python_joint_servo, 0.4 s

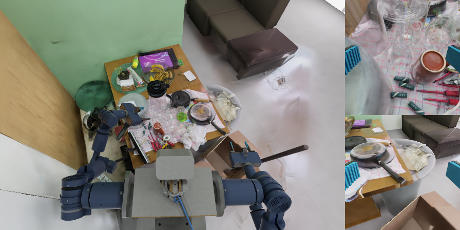R joints 47 -91 73 134 -36 -26 -154, 311 -427 207, 94 1 -35, 1 -100 0, 92. L joints -116 -92 111 -103 -36 83 25, 543 174 203, 39 -67 -63, -86 -51 1, 91. Camera -85 18 1288, 49 -3 -87, -2 -100 2
right.servo_j([0.817, -1.586, 1.270, 2.346, -0.634, -0.450, -2.689])
right.gripper.move(0.092)
left.servo_j([-2.025, -1.598, 1.940, -1.805, -0.626, 1.456, 0.443])
left.gripper.move(0.091)

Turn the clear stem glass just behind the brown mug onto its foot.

right.gripper.move(0.091)
left.servo_j([-2.010, -1.648, 1.913, -1.753, -0.611, 1.386, 0.514])
